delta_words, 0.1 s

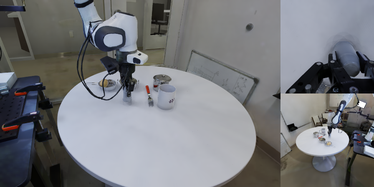R -45 400 640, 0 100 0, -41 0 91, 39. Camera 455, 2 53 85, 100 -4 0

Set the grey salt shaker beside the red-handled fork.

R right 4 down 18 away 3 tipleft 1 close 39
